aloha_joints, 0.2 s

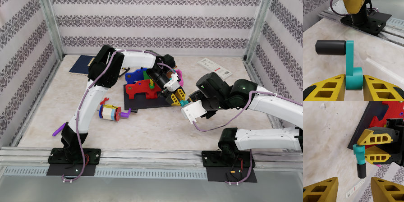R joints 65 32 38 -56 25 -76, 142 -172 170, 63 35 -69, 49 51 71, 37. L joints -46 129 103 -57 63 98, 208 -122 116, -60 -65 -46, -63 74 -23, 17. Camera -534 -14 820, 73 2 -69, 2 -100 0
[-0.807, 2.250, 1.804, -1.002, 1.096, 1.704, 0.18, 1.138, 0.556, 0.667, -0.972, 0.430, -1.322, 0.40]

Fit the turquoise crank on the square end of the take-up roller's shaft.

[-0.807, 2.250, 1.804, -1.002, 1.096, 1.704, 0.00, 1.138, 0.595, 0.647, -0.905, 0.453, -1.398, 0.38]
